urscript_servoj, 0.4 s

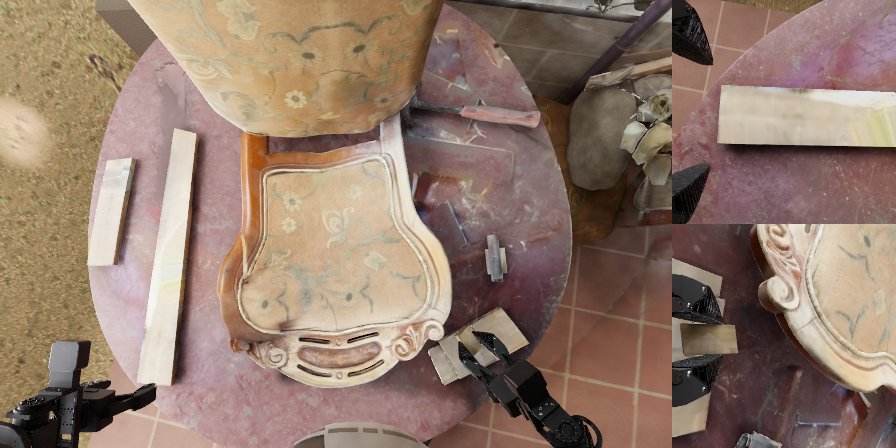R joints 63 -17 -17 -157 8 43 40, 195 -234 71, 49 35 -80, 60 -80 2, 29. L joints -5 135 -72 -138 103 8 5, 102 482 101, 8 0 -100, -3 -100 -1, 92. Camera 302 5 890, 18 6 -98, 1 -100 -6
servoj([1.1081, -0.3015, -0.2946, -2.7344, 0.1442, 0.7470, 0.6984]) # right
rq_move(174) # right
servoj([-0.0863, 2.3596, -1.2620, -2.4136, 1.8043, 0.1383, 0.0855]) # left
rq_move(0) # left

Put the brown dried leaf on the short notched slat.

servoj([1.2599, -0.2462, -0.2431, -2.7622, 0.0998, 0.6792, 0.5256]) # right
rq_move(255) # right
